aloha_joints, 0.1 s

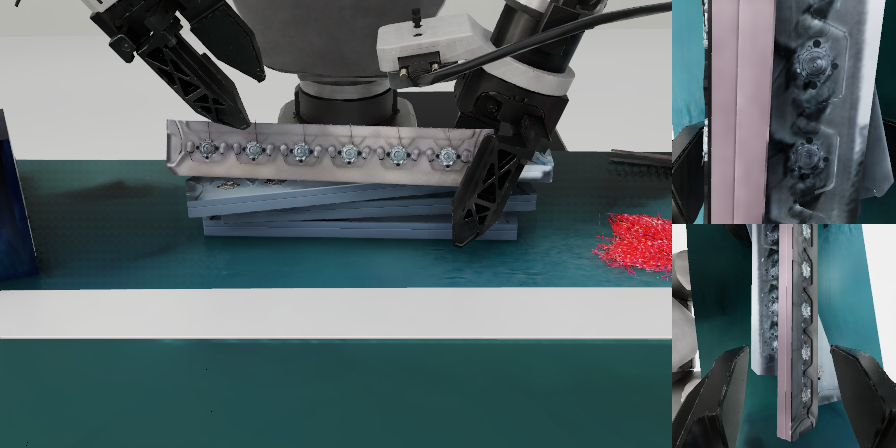R joints -101 -68 107 -18 78 21 37, 205 -58 101, -19 58 -79, 95 -8 -29, 46. L joints -40 54 -49 -37 5 66 -62, 189 76 20, -2 -35 -94, -100 3 1, 82. Camera 709 25 264, -89 -5 -45, -5 100 -2
[-0.703, 0.938, -0.854, -0.653, 0.086, 1.149, -1.077, 1.00, -1.770, -1.192, 1.869, -0.307, 1.357, 0.374, 0.639, 0.56]

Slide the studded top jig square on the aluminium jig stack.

[-0.703, 0.938, -0.854, -0.653, 0.086, 1.149, -1.077, 1.00, -1.714, -1.070, 1.851, -0.055, 1.487, 0.365, 0.848, 0.57]
